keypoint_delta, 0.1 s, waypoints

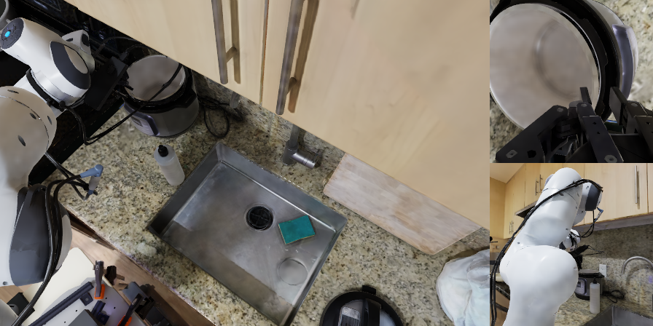R -357 738 614, 30 89 34, -57 45 -69, 26. Camera 1135, 0 89 45, 100 0 0

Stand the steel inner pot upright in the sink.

R503505508506494505501500500
